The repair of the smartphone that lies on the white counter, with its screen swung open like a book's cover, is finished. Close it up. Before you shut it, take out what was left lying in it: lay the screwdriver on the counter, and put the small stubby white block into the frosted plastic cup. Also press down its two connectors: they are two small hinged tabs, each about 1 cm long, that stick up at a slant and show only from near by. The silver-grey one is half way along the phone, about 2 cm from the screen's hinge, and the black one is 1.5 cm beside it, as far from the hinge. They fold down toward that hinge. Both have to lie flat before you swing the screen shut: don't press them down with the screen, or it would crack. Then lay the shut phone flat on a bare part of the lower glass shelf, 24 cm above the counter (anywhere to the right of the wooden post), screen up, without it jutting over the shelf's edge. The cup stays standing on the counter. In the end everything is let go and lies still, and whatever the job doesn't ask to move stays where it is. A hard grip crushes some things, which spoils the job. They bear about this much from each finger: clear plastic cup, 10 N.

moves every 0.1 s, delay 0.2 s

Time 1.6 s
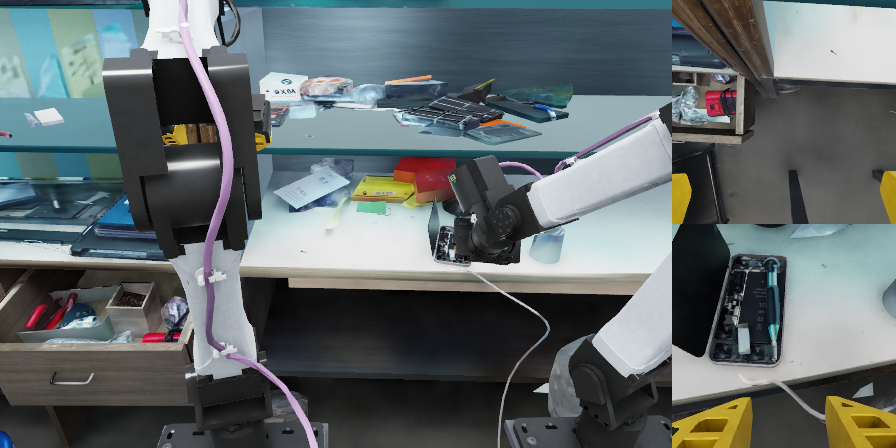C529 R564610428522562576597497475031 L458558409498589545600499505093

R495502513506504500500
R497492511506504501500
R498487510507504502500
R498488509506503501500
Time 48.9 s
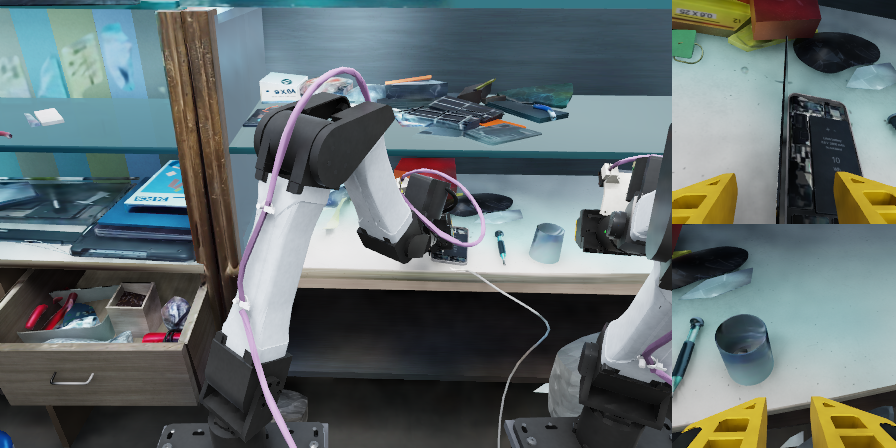C529 R612600425520548586598499478018 L543614449528540587595474481045

L502503503501504499500
L502503503501504499500
L502502503501503499500
L502498503502502499500
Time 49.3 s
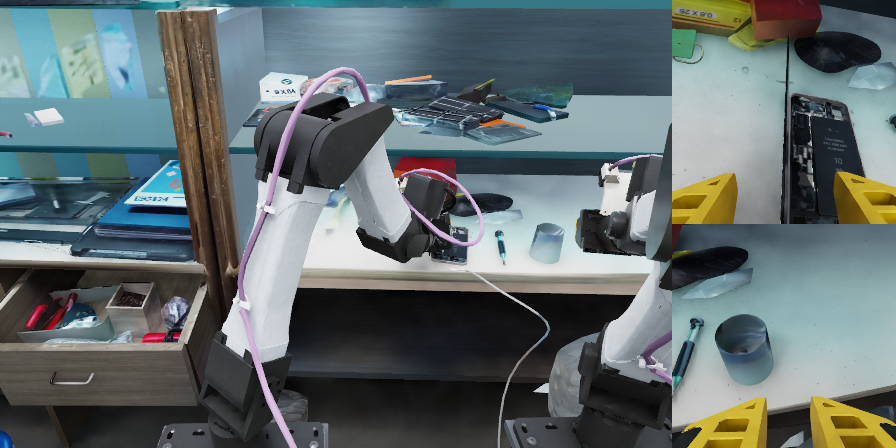C529 R612600425520548586598499478018 L543615449529540587595475481045

L502495502502502498500
L502494501502501498500
L500496501
L500498500
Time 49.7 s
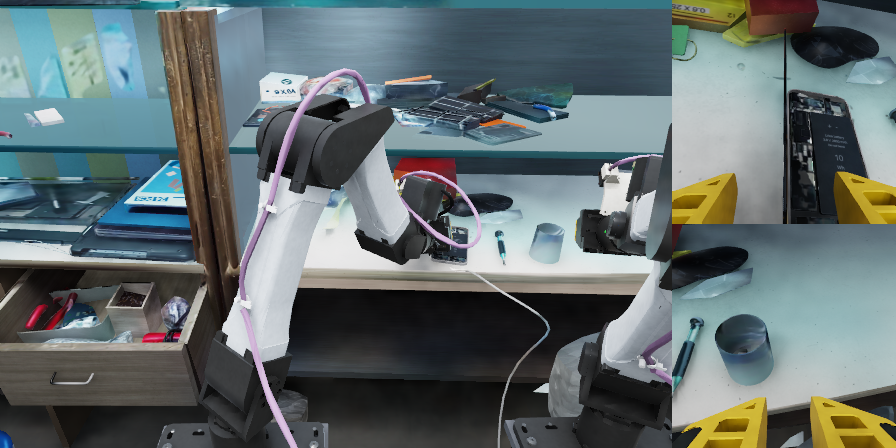C529 R612600425520548586598499478018 L544616450531540586594475478045

hold
hold
hold
L499500501500500500495
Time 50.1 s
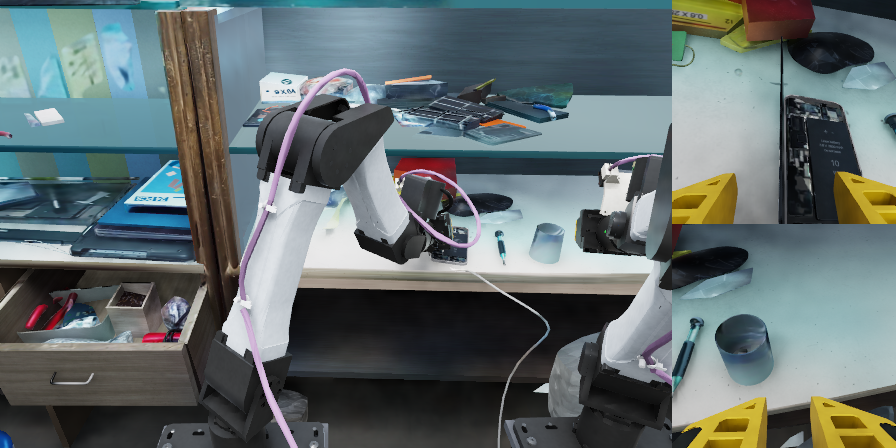C529 R612600425520548586598499478018 L544615450532539586594474477045

L500500503500500500495
L500500503500499500491
L500499502500500500491
L500500502500500500491
L501500502500500500491
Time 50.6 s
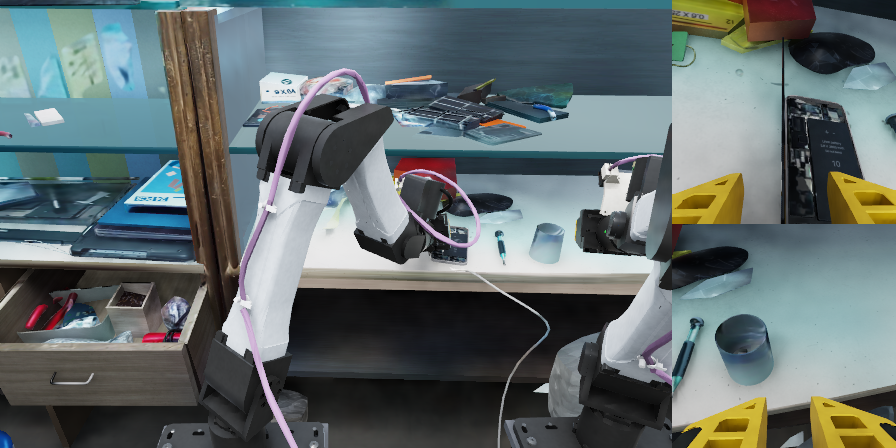C529 R612600425520548586598499478018 L544615450532539586594474477036

L501499502500500500491
L501499502500500500491
L501500502500500500491
L501500502500500500491
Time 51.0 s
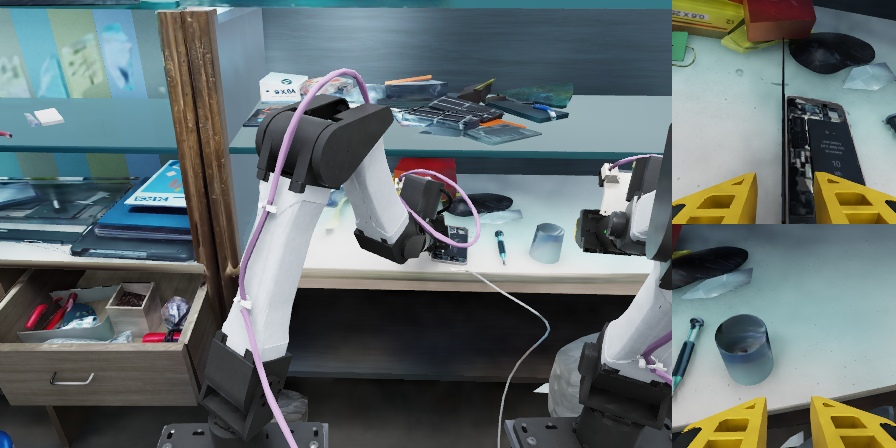C529 R612600425520548586598499478018 L544615450532539586594474477023

L500500501500500501492
L500500500500500501494
L500500500500500501495
L500501500499500500495
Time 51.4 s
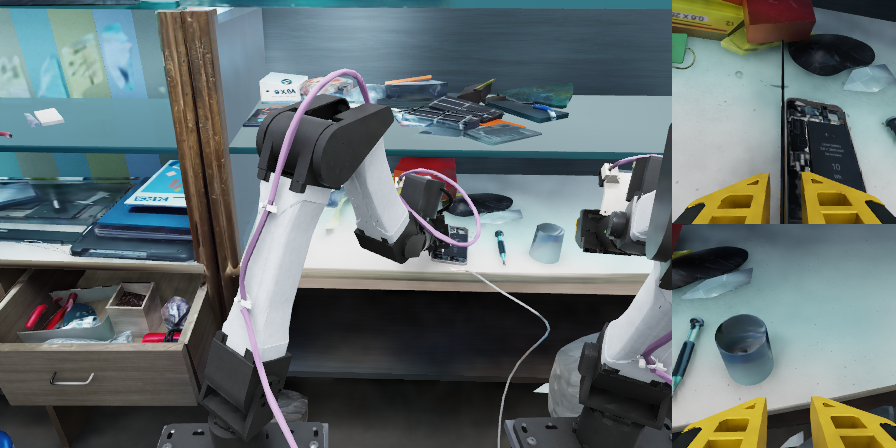C529 R612600425520548586598499478018 L544615451532539587594474477010

hold
hold
hold
hold
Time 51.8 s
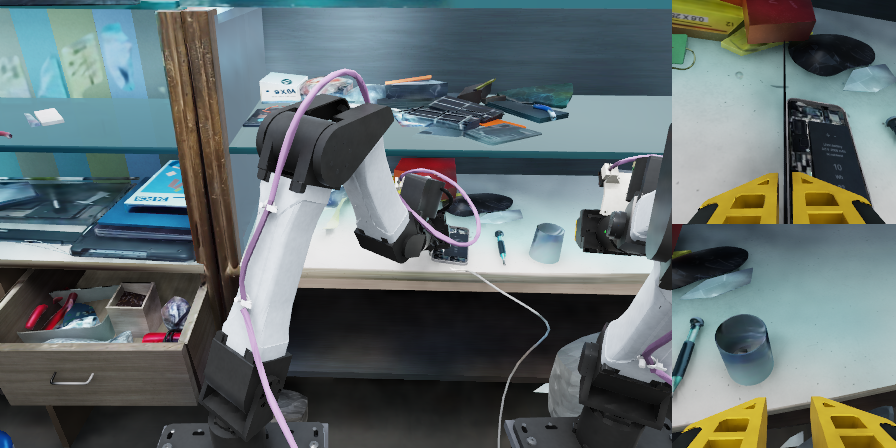C529 R612600425520548586598499478018 L544615451532539587594474477002

L498502499501499508500
L496504499502498516500
L498503498505498526500
L498503497507496534500
L501503495509496540500
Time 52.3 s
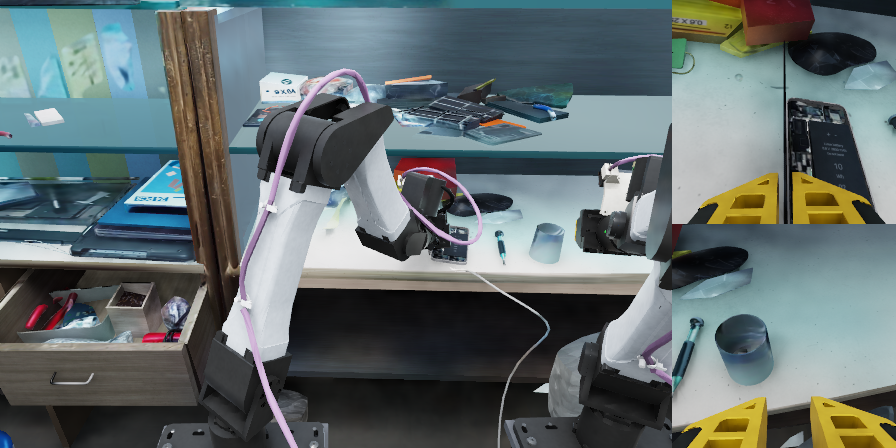C529 R612600425520548586598499478018 L544614451531539587595480476002

L504502494510496542500
L504502494511496543500
L505501495511496543500
L505502495511496542500
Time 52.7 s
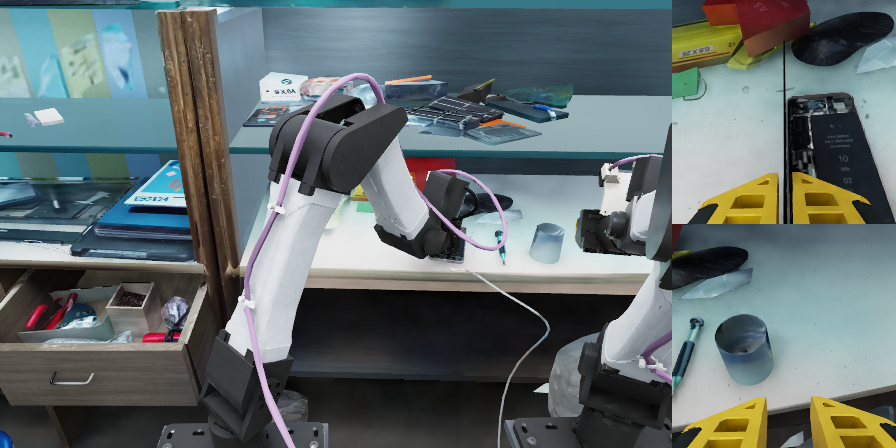C529 R612600425520548586598499478018 L547614451518539590596513475002

L505502494511496542500
L505503494510496538500
L505504494510497534500
L504505494507497524500
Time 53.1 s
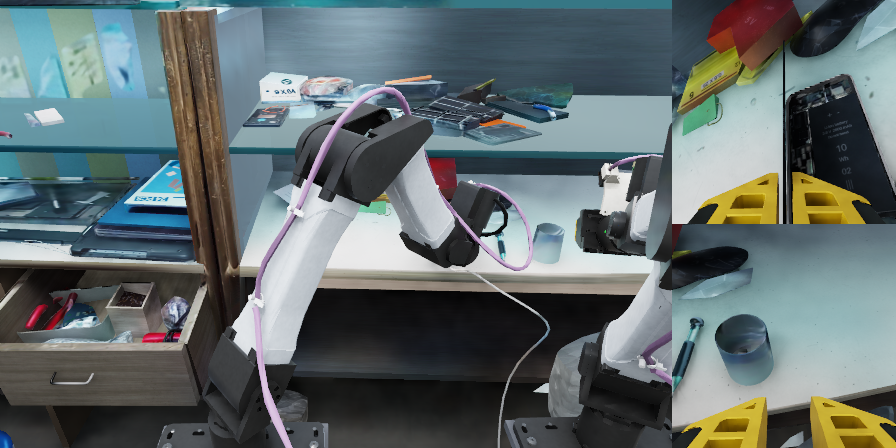C529 R612600425520548586598499478018 L551614451506534594583550477002

L503507494505498516500
L501504494503498510500
L500503494502498506500
L499503494502498504500
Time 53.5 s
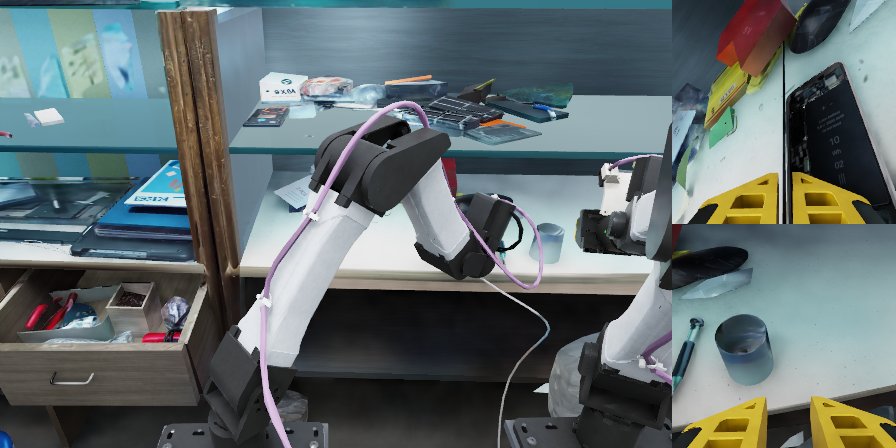C529 R612600425520548586598499478018 L553615450500529596571568480002

L499503494502498503500
L501506493498497496505
L502509491495497488505
L504509491490497478507
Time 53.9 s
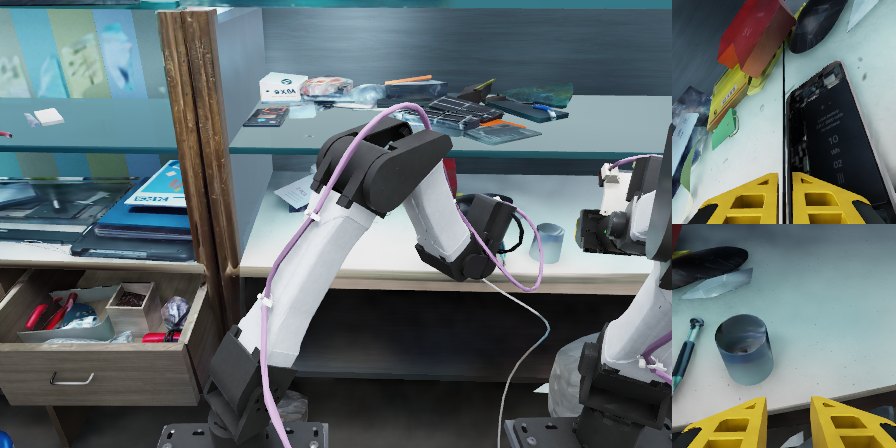C529 R612600425520548586598499478018 L554615450499528596568570480002

L507508490486497470507
L509505489483498465512
L510500488481498461509
L513494489482499461516
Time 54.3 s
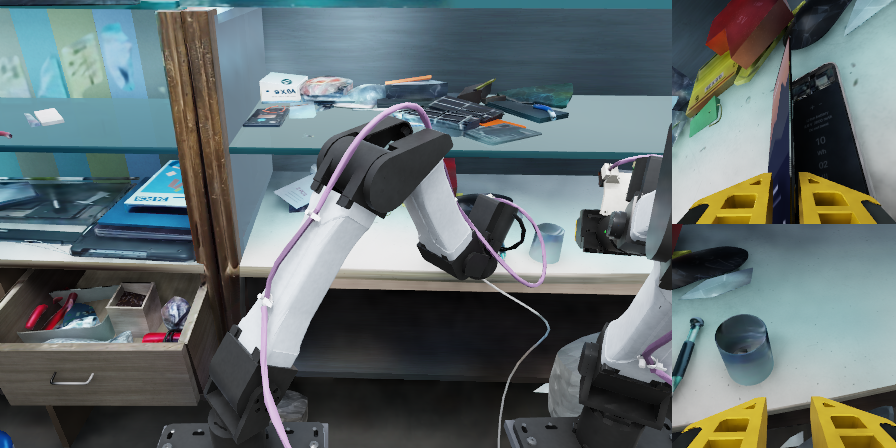C529 R612600425520548586598499478018 L555618449501534594581555480011

L514486493484498460511
L514488496487499466508
L512490499491499471500
L510496500495499479500
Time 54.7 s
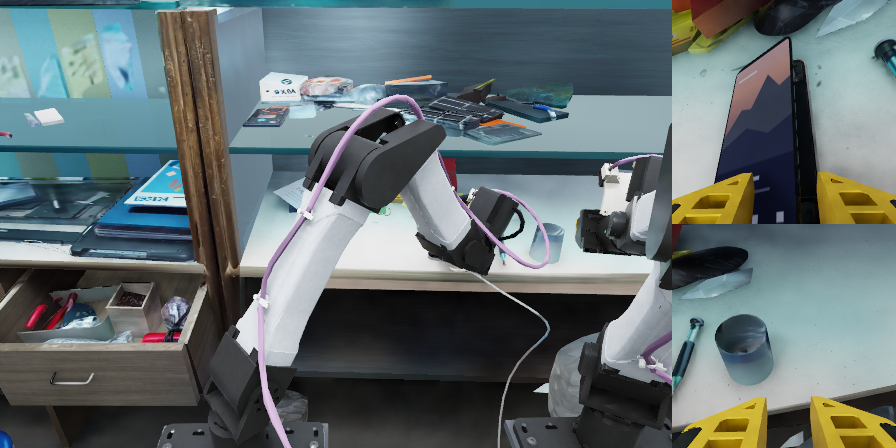C529 R612600425520548586598499478018 L559621447513546588594521475028

L509502500498499485500
L508509500500499490500
L507518500500499494500
L505527498499500497500
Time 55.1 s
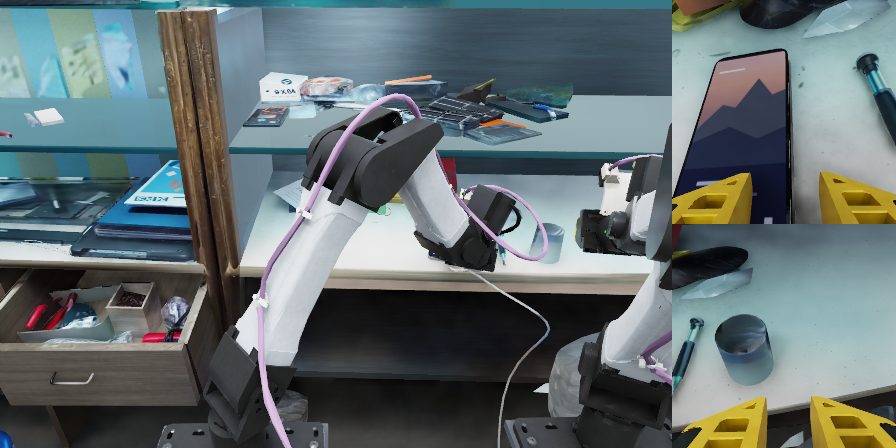C529 R612600425520548586598499478018 L562623446520548585597504475030

L503527497498500498500
L500526495497500500500
L498526493495501502500
L497526491494501503500
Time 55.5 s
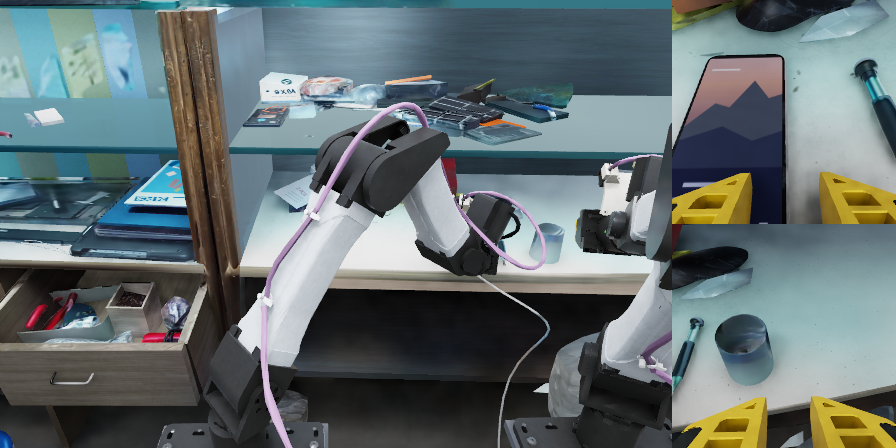C529 R612600425520548586598499478018 L564625448521545587597500476030

L496527491494501503500
L494521489492501505500
L492516487491501507500
L493499488491502507500
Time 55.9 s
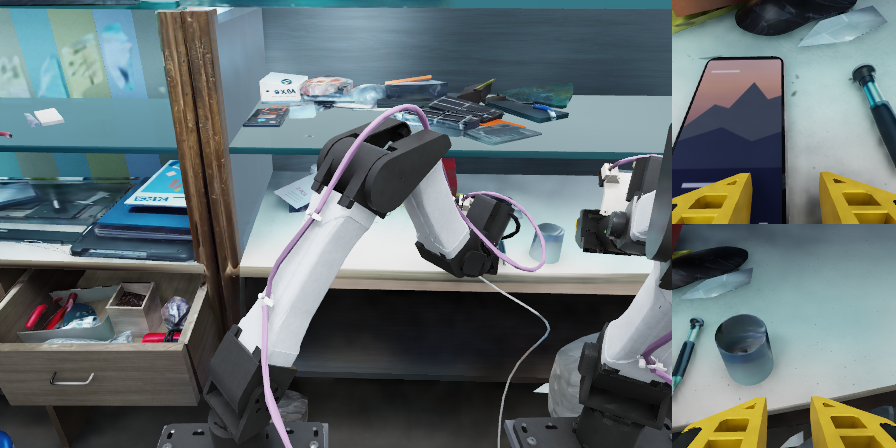C529 R612600425520548586598499478018 L564625448522543587597499477030

L494481490492502506500
L489477501494503504539
L486475514497503501539
L483475524500501498540
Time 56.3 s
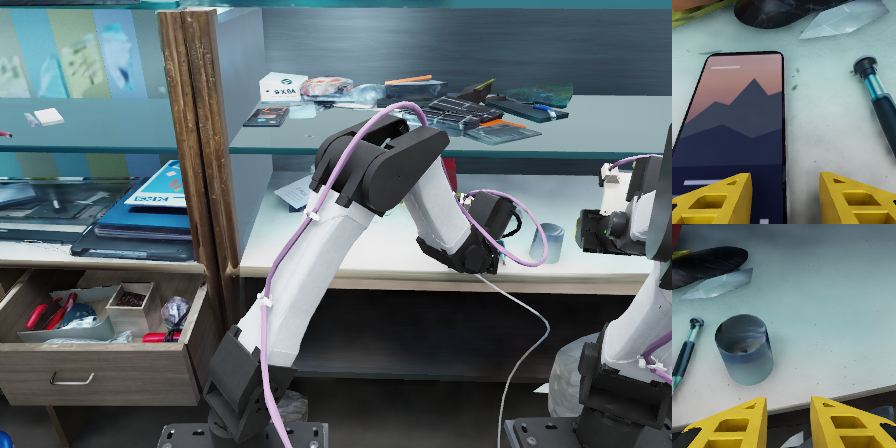C529 R612600425520548586598498478018 L563625447521548585597501476039

L479476529501498497525
L487476520502499497516
L498476509503501498500
L504478502503502498500
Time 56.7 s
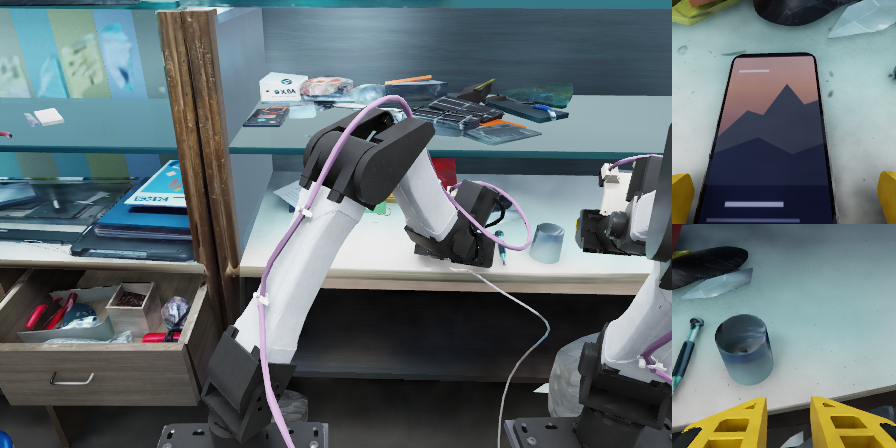C529 R612600425520548586598498478018 L557625453519552583597501477091

L504478501503502498500
L504479501503502498500
L504478501503501498500
L504479501503501498500
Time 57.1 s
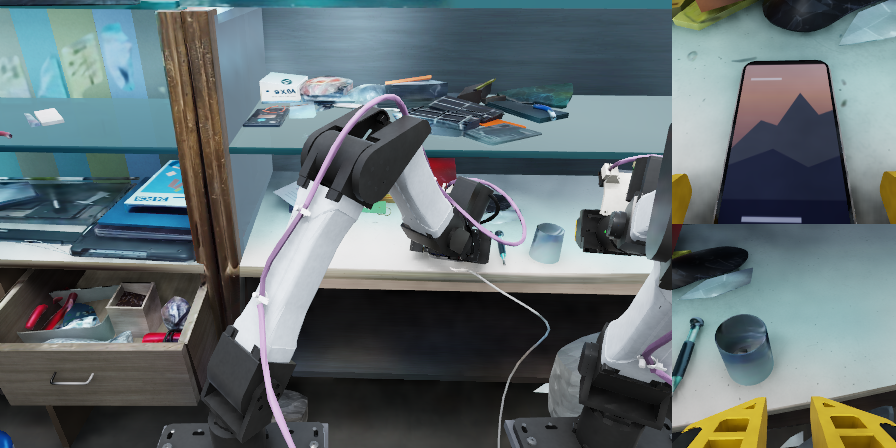C529 R612600425520548586598498478018 L556624454519552583597501477093

L503479502503501498500
L502482502502500497500
L502489501
hold
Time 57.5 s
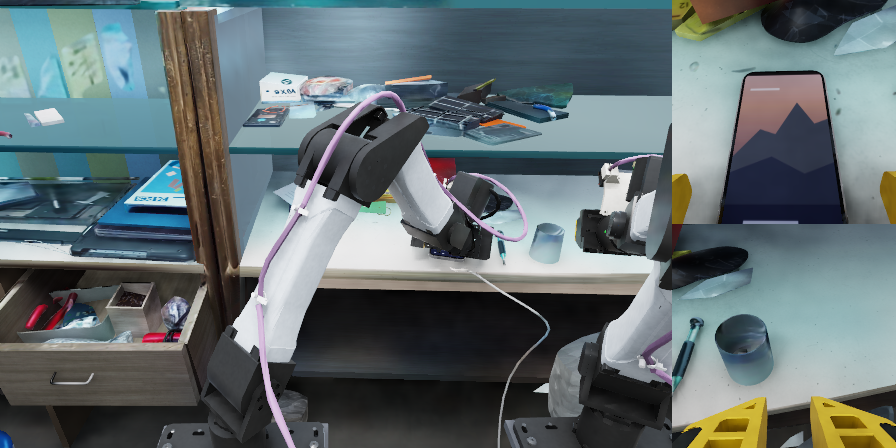C529 R612600425520548586598498478018 L557621455520550584597501476093

L499505499
L498506499
L499505499
L499504499
